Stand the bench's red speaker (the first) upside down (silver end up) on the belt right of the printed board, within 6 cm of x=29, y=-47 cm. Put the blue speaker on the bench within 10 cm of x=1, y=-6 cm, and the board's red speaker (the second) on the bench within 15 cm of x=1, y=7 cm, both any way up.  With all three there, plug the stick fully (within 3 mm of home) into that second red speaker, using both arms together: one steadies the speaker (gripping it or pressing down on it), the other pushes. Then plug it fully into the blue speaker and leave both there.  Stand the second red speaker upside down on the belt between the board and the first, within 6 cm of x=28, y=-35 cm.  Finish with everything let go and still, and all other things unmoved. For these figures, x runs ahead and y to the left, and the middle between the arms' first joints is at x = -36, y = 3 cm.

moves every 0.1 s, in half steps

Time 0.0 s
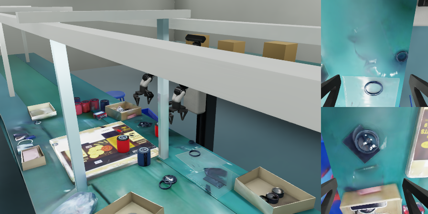C520 R468675739495600499416495445090e486588815 L525678666503600502583496556089e597589648

L490502508503506502500
L481504518508512503500
L458508539516526505500
L443514554521536509500
L432516563526544512500e457518493
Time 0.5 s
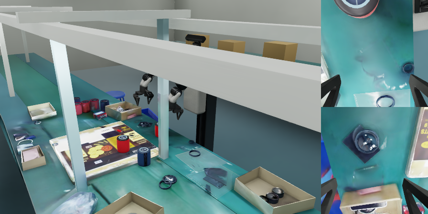C520 R468675739495600499416495445090e486588815 L516680674500599514592495539089e593593647

L429516564526544512500e451524494
L429512561526542512500
L428508563523542513500
L457516548517530507500
L476514537512522503500
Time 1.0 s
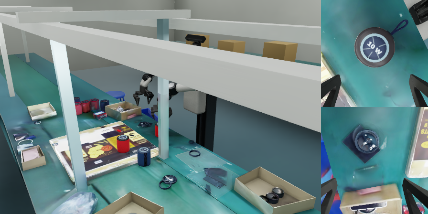C520 R468675739495600499416495445090e486588815 L501682687498594533600499507089e582600646

L489508517506512502500
L496504502
L503504502
L503504502
L504504501
L503504502
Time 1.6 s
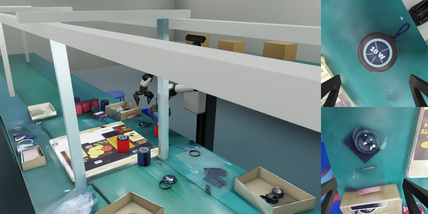C520 R468675739495600499416495445090e486588815 L499682688499594534600500505089e581602646

L503502499
hold
L504514508
L506528513
L507554526
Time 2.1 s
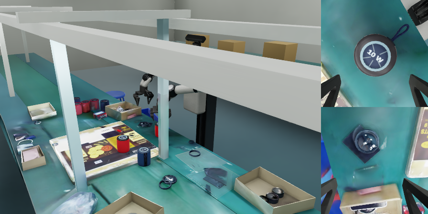C520 R468675739495600499416495445090e486588815 L500686690499594534600500503089e580604646

L502570533
L501572532
L497568529
L495544518
L497526512
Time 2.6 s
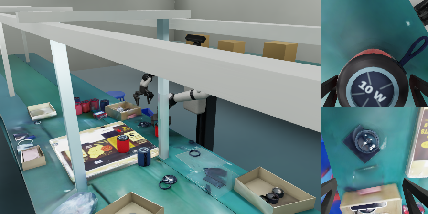C520 R468675739495600499416495445090e486588815 L501701696500594535600499503089e576614648

L497510505499498502473
L494504498499498502473
L498502499500498500484
L498502499500498500487
L498502499500498500487
L500502500500498500487
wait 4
R499498497496504492500 L498492499
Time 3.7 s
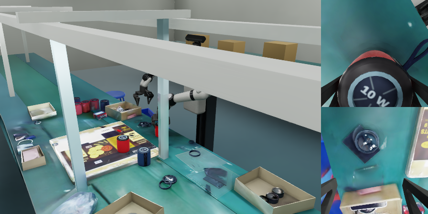C520 R469674738496600498416496445090e486588815 L500702696499594535600500503077e576614648

R498498496490508486500 L498480499
R491494492480518472500 L493460500510488499490
R491500496474526459500 L490444508521482497490
R483498496469530453500e514484519 L476440503533468498490
R489498498468530450500e512488515 L476448508541460496490
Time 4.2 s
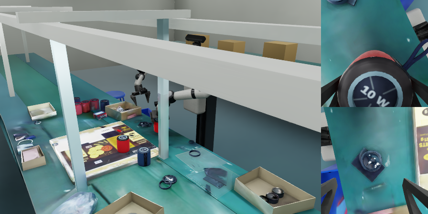C520 R467673735525594475409514460090e488587819 L497692697494587550598495520077e579613647

R484492495468532450500 L473456511545456494490
R482486488466530454500 L477460516548456493490
R490496493467530448500 L470456514547454495490
R491498496467530448500 L469458511547454495490
R487492491468530450500 L468458512547456495490
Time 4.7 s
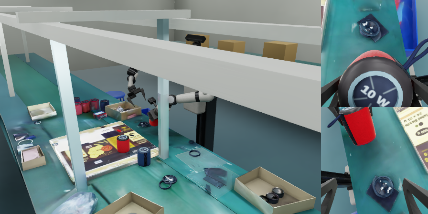C520 R463669732549564440413544476090e488591821 L489682700473561574582474551077e584618647

R488492490468530450500 L467458514547456495490
R487492487466530449500 L466458516547456495490
R487492487465528448500 L466458516548456496490
R491490485464528450500 L464458515548456496490
R488490485465530451500 L462456514548454496490
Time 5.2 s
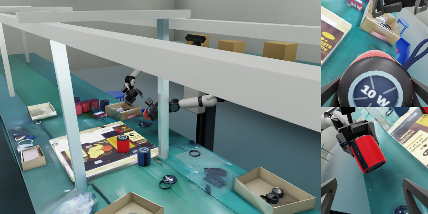C520 R459666729548519414434572479090e487599821 L481673702444532577555445563077e589626649

R487490487464530450500 L461454512548454496490
R486492488464528450500 L461454512547456497490
R486492488464528450500 L459456511547456497490
R485490486466530449500 L458450513549456499490
R484492487467528452500 L461450512550456497490
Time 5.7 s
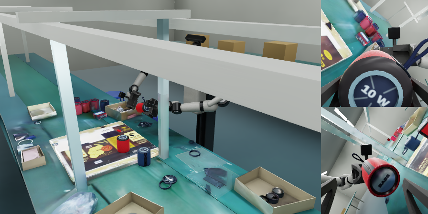C520 R455662726522475406463587468090e488610820 L471665704418509556527419552077e592637655

R488492490466526454500 L461450512550454497490
R494500494475520465500 L462452514547456497490
R501502496485514476500 L464452515547460497490
R499498497490506489500 L475460510534470499490
R502496497495502497500 L481468507523480501490
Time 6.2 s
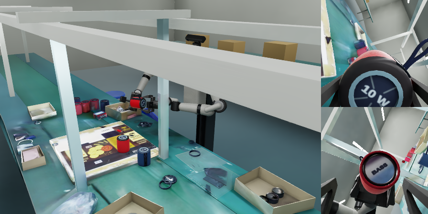C520 R453661725503458409478588458090e489616820 L464659706404499526509404527077e592651665

R501500498 L491476503512490503490
L494480501505496503490
L498484499e496492492
L498482499e496492492
L498482499
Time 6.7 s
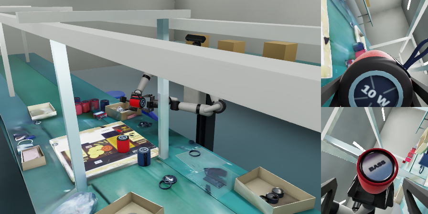C520 R453661725502458409478588458090e489616820 L463658706403498524508403524077e591652667

L498484499
L497486498
L498490496
L498494499
hold
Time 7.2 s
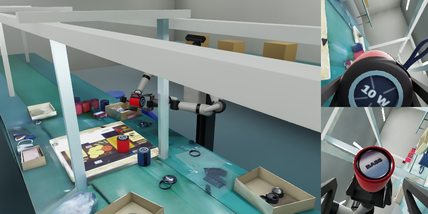C520 R453661725502458410478588458090e489616820 L463656706403497523509403524076e591652667

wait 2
R508500488
R514500478499500497500
R520492455
R519486438498498496500
R513476437
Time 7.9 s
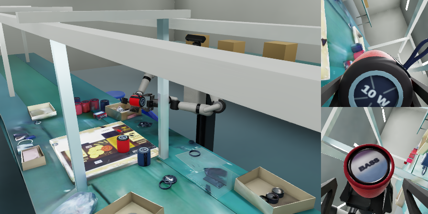C520 R456661716501456410480588457090e489619818 L463656706403497523509403524076e591652667

R507474442
R499476461
R498484477
R499494490502500501473
R499496494502500501473
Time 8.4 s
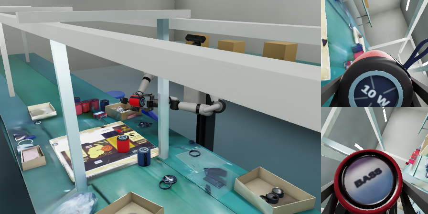C520 R457657710501456410480588456077e488621816 L463656706403497523508403524076e591652667

R499496494502500501485
R501498496502500501487
R499498497502500501487
R499498497502500501487
R499498497
hold
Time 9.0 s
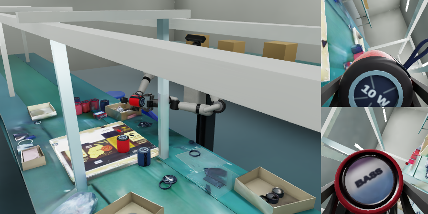C520 R457657709501456410480588457076e488620816 L462656705403497522509403524076e591652667

hold
hold
hold
L502502501500502500515
L502502501500502500515
L502500501500502500512
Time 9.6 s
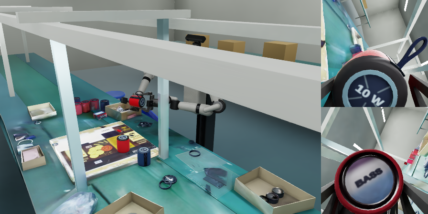C520 R457657709501457410480588458076e488620816 L462655705403496523510403524088e591652666

L501506498
L501506498
L500506500
L500506500
L501506498
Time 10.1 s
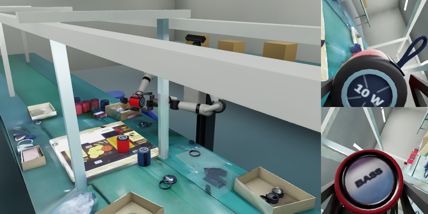C520 R457657709501457410480588458076e488620816 L463655706403496523510403524089e591651666

L501504498
L512504496
L526504493
R486500507502500501490 L548504489497502498500
R473504516506502502490 L563506484494504498500
R435506537521512509490 L547514483479516491500e527422444
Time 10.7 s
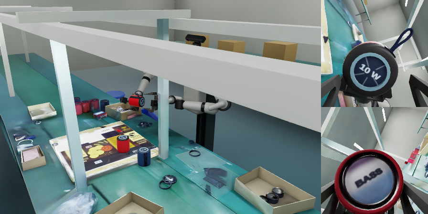C520 R455657710501459409479589459076e487618816 L472656704404498527509404527089e597645662

R403508553535520516490 L525520488467528485500e497408436
R378508566550528523490 L503514485453538484500
R375508566555532526490 L492514483451542484500
R377514567555534526490 L488520482448544480500
R376518569555534526490 L485518478447542482500
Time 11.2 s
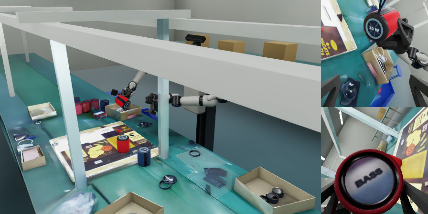C520 R428663725482499402459591507076e487605820 L474662703422530555510419558089e590626650

R377524567556534527490 L483512472451542484500
R380526567556532527490 L483516460449542483500e429440484
R381528565556532527490 L481516445451542484500e426440489
R379530564555534529490 L481512445449544486500
R384534556553532528490 L485516440451544484500
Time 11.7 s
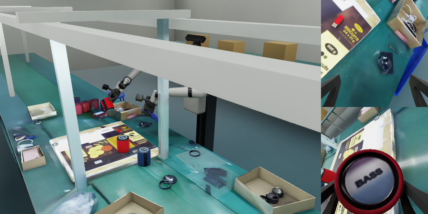C520 R399673744452539422451562561076e485603817 L471668691453566559527447581089e573613647

R387540552552532527490 L485516435453542484500
R389546552553532525490 L487518429453542484500
R394552552553532525490 L487520425452544483500
R404560545551530524490 L489518419450546481500
R414568537548528522490 L487514415450546481500
